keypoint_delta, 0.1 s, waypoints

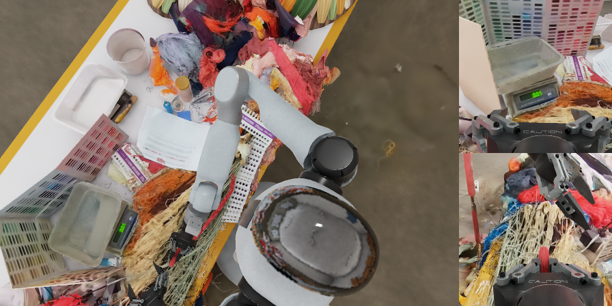R -200 1125 -129, -44 54 -72, -90 -19 40, 12. L -288 1062 -154, -55 58 60, 73 -2 68, 101. Camera 1265, 0 97 23, 100 0 0

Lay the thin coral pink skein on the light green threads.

R480542470486501509507505500
